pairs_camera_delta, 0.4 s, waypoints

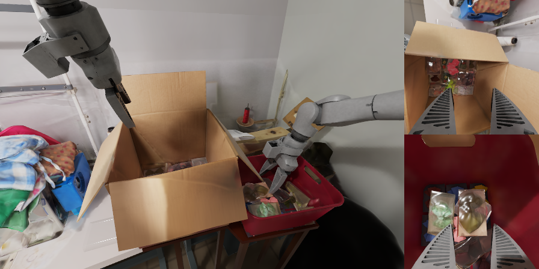R 280 205 707, -25 81 53, -14 -57 81, 85. L -206 -65 452, 4 56 83, -35 -77 53, 86. Base. Camera 662, 1 -84 -54

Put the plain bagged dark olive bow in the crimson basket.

R: position x=+38 y=-74 z=-43 rotation rx=+0.5 ry=+0.5 rz=+1.3 grip=+1 | L: position x=+0 y=+0 z=+0 rotation rx=+0.0 ry=-0.1 rz=+0.0 grip=+1 | base forward=+0 left=+0 turn_left=+0.0
